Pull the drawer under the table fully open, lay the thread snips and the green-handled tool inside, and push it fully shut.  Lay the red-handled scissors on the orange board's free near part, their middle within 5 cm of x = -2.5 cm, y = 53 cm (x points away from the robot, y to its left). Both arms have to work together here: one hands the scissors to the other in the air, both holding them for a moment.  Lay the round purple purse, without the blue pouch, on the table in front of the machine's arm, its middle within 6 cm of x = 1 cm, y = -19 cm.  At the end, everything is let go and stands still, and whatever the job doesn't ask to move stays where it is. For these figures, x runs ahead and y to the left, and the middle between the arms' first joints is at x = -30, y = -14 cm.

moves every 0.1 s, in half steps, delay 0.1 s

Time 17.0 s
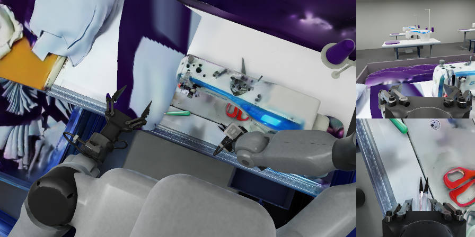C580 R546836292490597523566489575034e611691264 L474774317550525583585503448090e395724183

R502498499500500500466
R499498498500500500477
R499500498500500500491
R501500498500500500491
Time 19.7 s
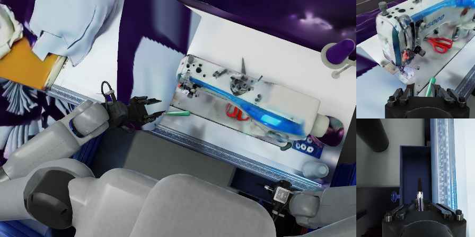C580 R585849244488597520535486593011e626688236 L493812312564575517527499404036e376741249

R523578487511504503491 L528578505481540528500e535518663
R516562489 L524574510485536527500e531470699
R506548500 L511558509489526522500
R502542506 L495546512493520519500e526454622
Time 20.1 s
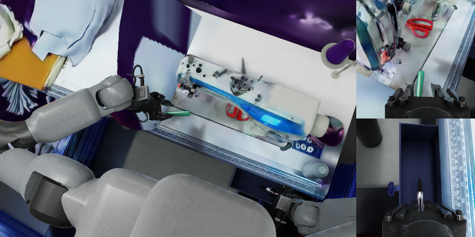C580 R588860243487596523536483592011e627698232 L499822311555583495506491401036e381742274

R499526502502500499514 L490528509497510511500
R499510502502500499510 L487512514502502506500
R498502499500500500508 L486506510
L489504511
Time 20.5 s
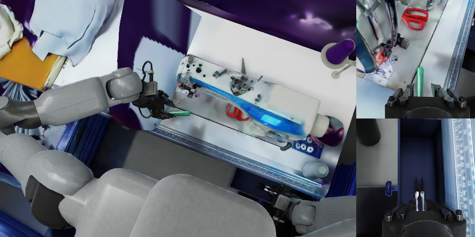C580 R588863243487596523536483592020e626702233 L499825311551585491501488401036e384738285

L488504510
L488502508
L491502507
L497500503
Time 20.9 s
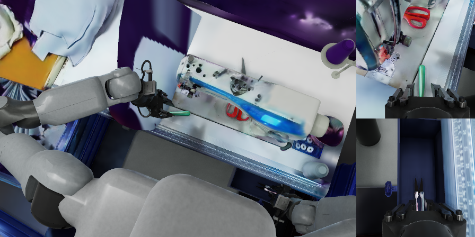C580 R588863244487596523536483592020e626702233 L498826312550586492502489401036e383737285

hold
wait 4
R499484498498502499500 L506512498506500500500
R496470495495506497500 L512522497513502501500
R492438494493512496500 L520530488513504501500
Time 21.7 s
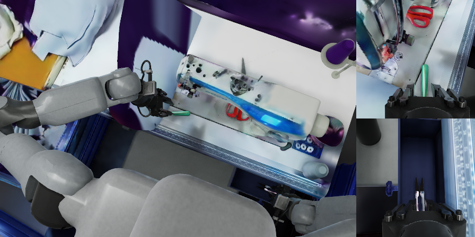C580 R588860243489597522537484591020e627699232 L499828313550587496502495400036e384738285

R489418491488514493500 L523532487513502501500
R483418490490516494487 L522530490508502500500
R478428489493516498487e513448442 L518528489e516508512
R470458459496520501491e516482425 L510520499e511500516
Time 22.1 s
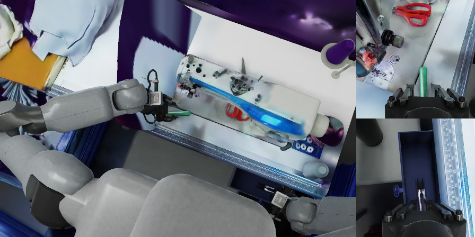C580 R586846239495599514545490589007e629690226 L503833311550587501501500400036e386741284

R459480443499524504500 L504514501
R453496420498526507500 L502508499500500500463
R449502415498526509500 L503504497500500500463
R460514432506526507500e503544431 L504500499499500498475
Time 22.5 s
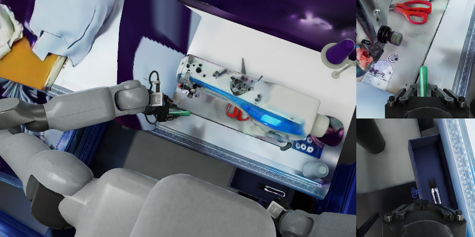C580 R578844227495599515560491580003e631692215 L503835312550587501501501400014e387741286

R471524456511524503500e500554448 L501500498499500498487e500490515
R485538475518524499500 L501502498498500501487e500488516
R489550484524524497500 L498502501501500502487
R488546479518518499500
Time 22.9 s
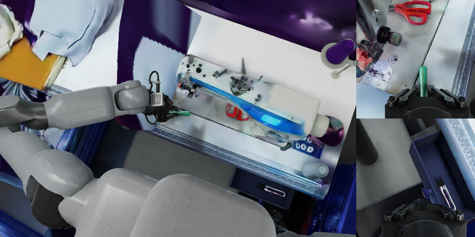C580 R576850226499595532573479565003e630703209 L503835312550587501501501400014e387740288

R485536477511512501500
R490518488504506501500
R494508493 Le499490513
Le499490513
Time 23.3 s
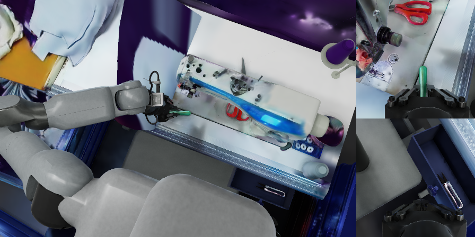C580 R574854223501593536576476560003e628712210 L503835311550587501501500400014e387740288

hold
hold
hold
L504482499
L508464498
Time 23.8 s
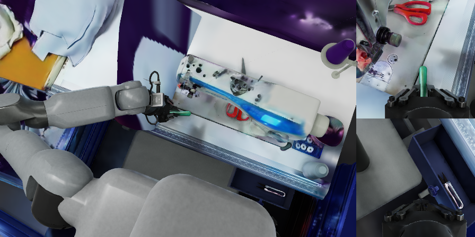C580 R574854223501593536576476560003e628713210 L503835311549587501501500400014e388738291

L530448489501502498490
L543444484502504499490
L569466464504510501490e561438614
L583486454507514502490
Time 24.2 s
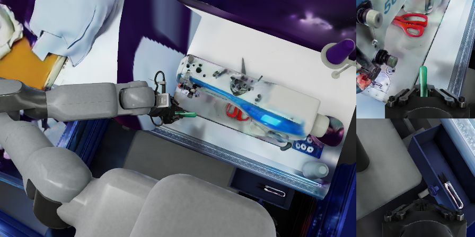C580 R574854223501593536576476560003e628713210 L511826308549587502500502400014e394732302

L599498433505518503490
L601498436507516502490
L602498440507516502490
L599500439505514503490e647484558
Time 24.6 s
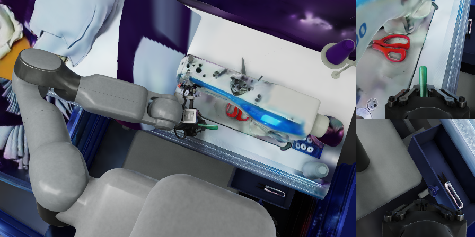C580 R574854223501593536576476560003e628713210 L531826294548588499490504401014e417728318

L603498444507514502490e652482547
L601500447509516502490
L600502441509514502490
L596504436507514502490e648488500
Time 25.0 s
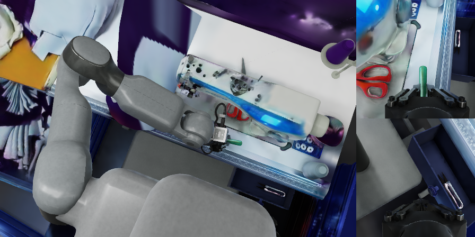C580 R574854223501593536576476560003e628713210 L555825279547588497479508403014e449728323

L580514422509516502490e633496485
L564522418512514499490
L531538396510514497490
L512546387509516495490e572536455
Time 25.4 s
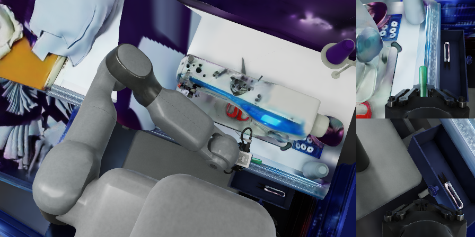C580 R574854223501593536576476560003e628713210 L566830261549587499469516406014e468733318

L503562406509514495490e560536454
L507570428508510498490
L508592469504504501490
L513604488
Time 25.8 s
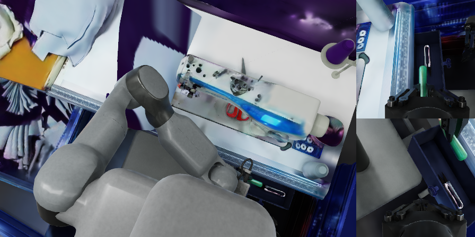C580 R574854223501593536576476560003e628713210 L567843248550586499463520409014e473742309

L514588513
L508570512
L508550512
L503544512
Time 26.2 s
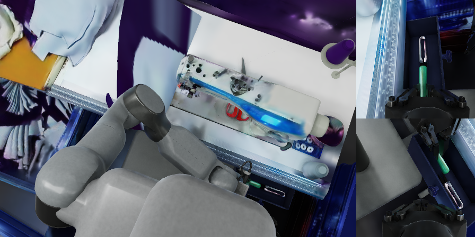C580 R574854223501593536576476560003e628713210 L569858250550587500464520409014e470753300

L504524507502500499514
L503508503502500499507
L502500499499500498505
hold
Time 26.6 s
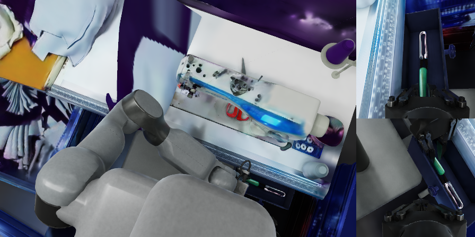C580 R574854223501593536576476560003e628713210 L570860251550586500464521409021e469755298

hold
hold
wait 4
L494484502
L490468501
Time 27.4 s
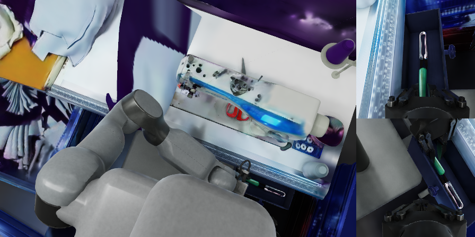C580 R574854223501593536576476560003e628713210 L569860251551586500464521409021e469754299

L482436497
L477412492
L471396492e520422571
L464394498501504502500e527406575
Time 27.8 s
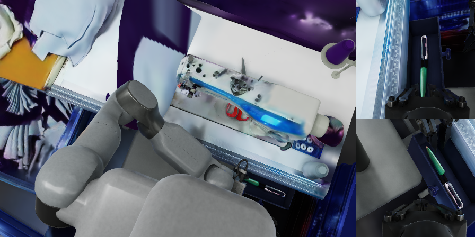C580 R574854223501593536576476560003e628712211 L563843251550587500465520408021e466745309

R506500515 L448412521502508506527
R513500530 L435428535498510509527
R523498554 L421448558499510511520e469396569
R530498569 L422450561499510511505e468390563
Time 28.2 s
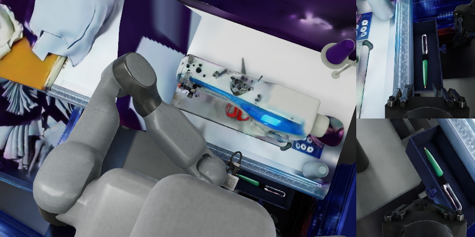C580 R575855227500594535576477561003e629711211 L551831258545589497459517410046e465728321

R534498578 L418454564499510513500
R535496581 L420454562499510513500
R532496578 L420454564499510513500
R530496569 L421454566499510513500e468374528
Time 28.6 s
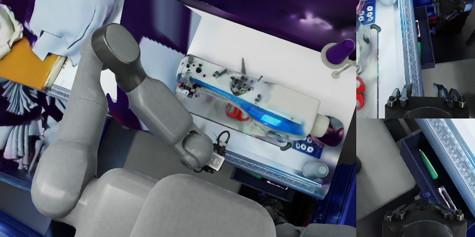C580 R580855239500594534576478561003e629707213 L535822271536593493452512413047e456707330

R521496554 L421456568499508513500e474366520
R519496545 L418456571502508514500
R515498539 L418456569500510515500
R515498537 L421456566499510513500
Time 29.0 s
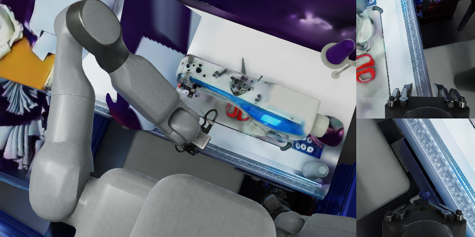C580 R584855247500594535576477560003e630705214 L516812285525596489445505417047e448681332

R512496528e500498494 L425458567501508512500e475386484
R507496517e502498491 L427462560499506513500e488390479
R505498509 L445470549501506510500
R505498509 L460480536502504506500
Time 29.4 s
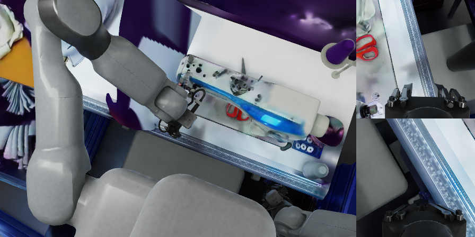C580 R584855249500594535576477561002e630705214 L505806295518598488441501419047e443666330

R505498509 L482490516
R505496509 L493498506e511482495
R505498509 Le515488496
R504498507
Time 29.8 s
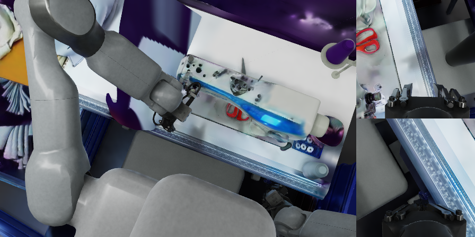C580 R584855249500594535576477561002e630705214 L502805297517598488441500420047e442661329

R502498508
R502498508
R504498507
R502498508
R502498508
R502498508
R497480503502502499500
R491462498504504499500
R478434494507508502540
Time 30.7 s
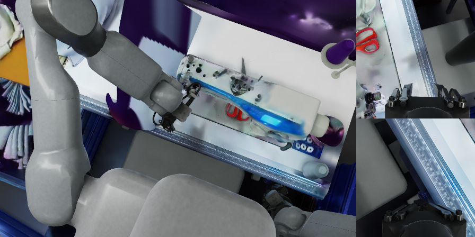C580 R584851250502593537577475559002e630703211 L502805297517598488440500420047e443661329

R464420483505512505540
R449420502506520507535
R441426533508524508516
R428434562511526509505
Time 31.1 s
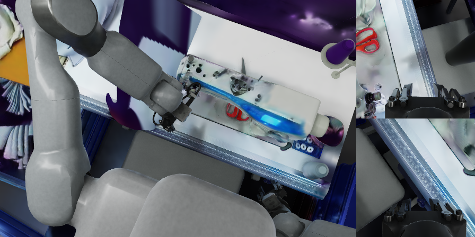C580 R577836253505590542584473547045e630700205 L502805297517598488440500420047e443661329

R420440570513528509500
R411458583516530512500
R410474588516532514500
R416490594516534514500
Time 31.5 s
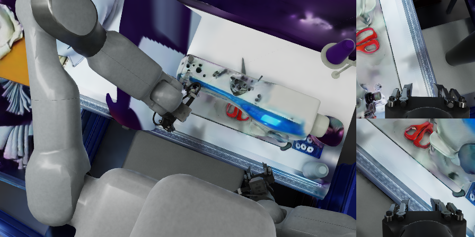C580 R566826270513585551594473521046e628709218 L502805297517598488440500420047e443661329

R418500600518534514500
R421506603520534513500
R418508602518536514500
R439510588518536512500e432590554
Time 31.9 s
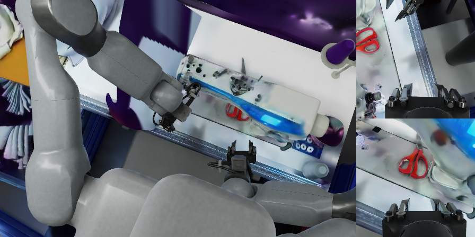C580 R555826291523578558597479490046e618726234 L502805297517598488440500420047e443661329

R455508577520536513500e438580532
R482514555518540514500
R497514549520542511500
R501512535515532508500
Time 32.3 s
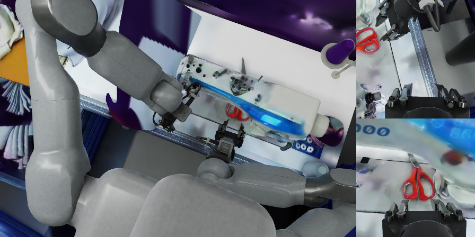C580 R553826306535571561591490459046e608740239 L502805297517598488440500420047e443661329

R497514519508522508500
R496512501503512503500
R495514489e488528466
R493514483e501502496
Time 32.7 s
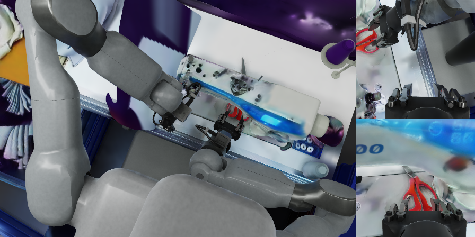C580 R553827310540568561586495450046e603749232 L502805297517598488440500420047e443661329

R495506491e505490511
R496504493e506488513
R496504493e506488515
R495504495e507486517
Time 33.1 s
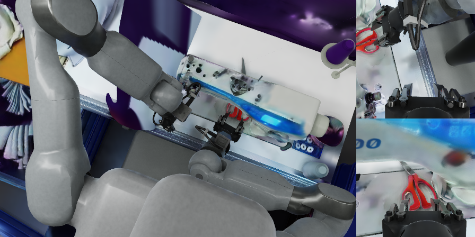C580 R553827309540569561586494450046e602751230 L502805297517598488440500420047e443661329

R495502497e507486517
Re507486517
Re507486517
Re507486517
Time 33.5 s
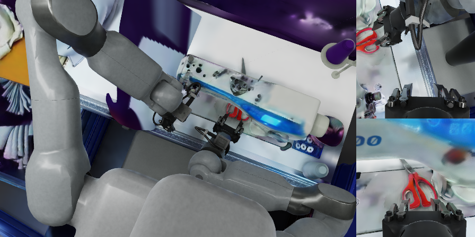C580 R553828309539569561586494450046e602751230 L502805297517598488440500420047e443661329

Re507486517
R505506511501502502500
R513512523499504502500
R520518528
R521520529501504498500e490512494
R517524522e489514489
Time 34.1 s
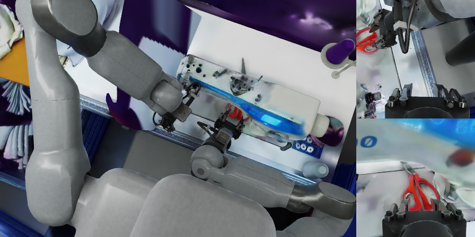C580 R555830314540570560586495449046e601751231 L502805297517598488440500420047e443661329

R513528515
R509522510
R508514508
R503508503500502500460
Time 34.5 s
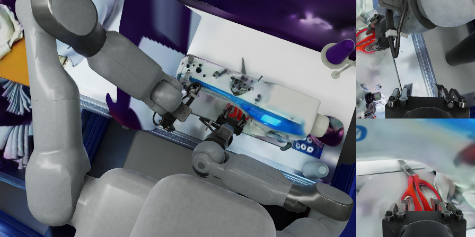C580 R557835316540569560585495448042e600753230 L502805297517598488440500420047e443661329

R502504501500502500460e497506490
R502502499500500500465e497504490
R503504497498500501468
R503504497498500501468
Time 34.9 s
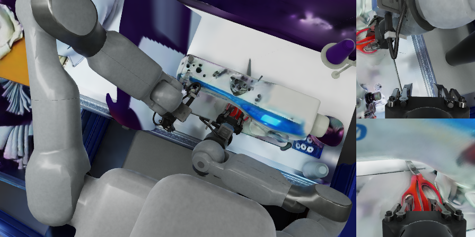C580 R556835316540569560585495448034e600753229 L502805297517598488440500420047e443661329

R503504497500500500468
R503502497
R503502497
R503502497
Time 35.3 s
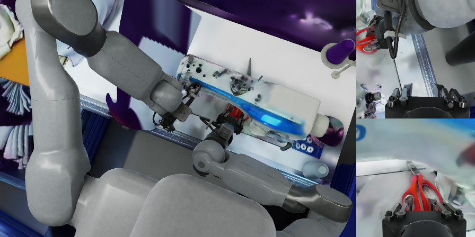C580 R557835317540569560585496448034e600753229 L502805297517598488440500420047e443660329

R501502498
R501502498
R501502498
R501502498
R501502498
R495488491
R490474486
R484466471500492500490 Le519486495
R483464463502482499490 Le523482494
R485470438500468500490e552466433
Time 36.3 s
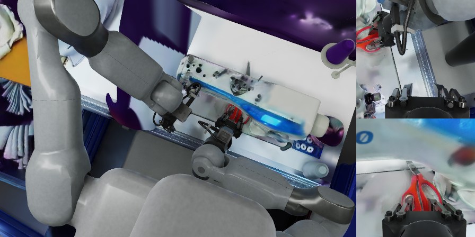C580 R553829309535570563590495456034e605749223 L502805297517598488440500420047e445659328

R486474421501458502490e565448415
R495484423500454500490
R502488439499452498490
R505488457499450498490
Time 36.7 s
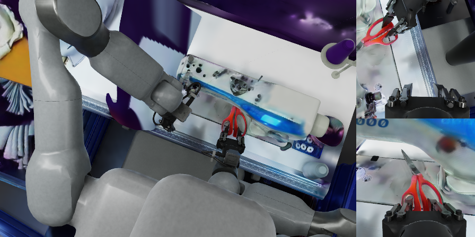C580 R549827296510570570599496489033e617737210 L502805297517598488440500420047e446658328

R506486463501450498490 Le513490496
R507486465503450497490 Le513490496
R505486465501448498490
R501482473501448498490 L514502498
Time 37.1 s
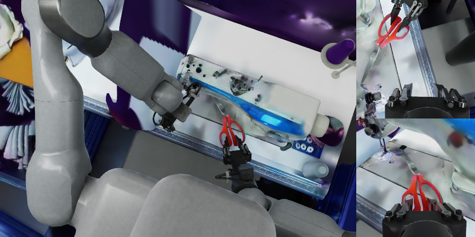C580 R547826288486570570597497523033e624722202 L502805297517598488440500420047e448658328

R496476485503450497490 L526506497
R486472496503450497490 L552514492
R480470502503450497490 L568520489
R479468506504452499490 L580522488
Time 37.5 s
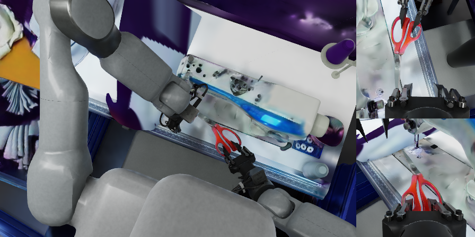C580 R542823283461570559582497557033e628711197 L511807296516598488440500420047e454662328

R479470508504454499490 L580522490e550548507
R487476512505466496490 L562518493e533540505
R492478515506478498490 L544512494
R493486510504490499490 L522506496
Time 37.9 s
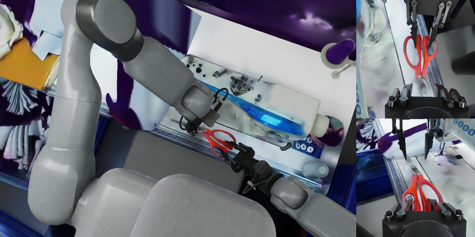C580 R538819282448570548565496576033e629707196 L523810294517598488440500420047e461668329

R499490513 L510502497
R499492511
R494490510
R494490510 L499502496
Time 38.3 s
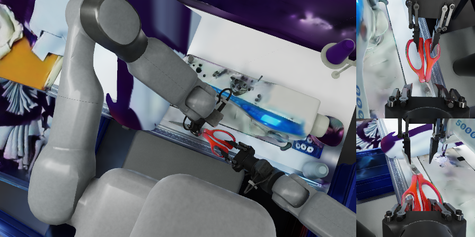C580 R538819282448571548565496576033e629706196 L524810295517598488441501420047e463669329

R494492510 L499502496
R495494505
R497496503
R499496502
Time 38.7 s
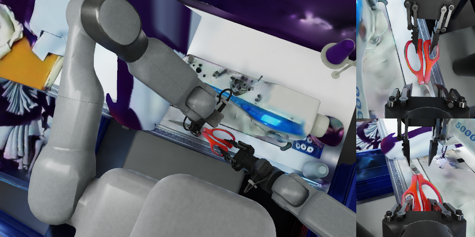C580 R538818283448570548564495577033e629706197 L524810294517598488440500420047e463669329

hold
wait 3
L502510499
L503520497
L505532496500502500500
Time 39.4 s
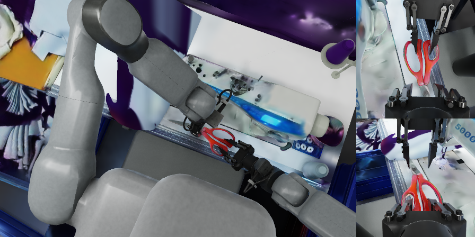C580 R538818284448570549564495577033e629706197 L524812294517598488441500420047e464671329

L508536498
L506534498
L504528499e496536507
L502514501500502500460e491526507
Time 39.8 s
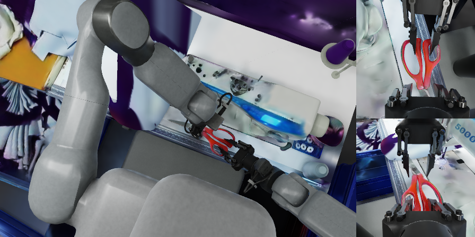C580 R538818284448570549564495577033e629706197 L525819293516598488439500420047e466676330

L502504501500500500460
L504498505500500500463
L503498503500500500468
L502498501500500500468
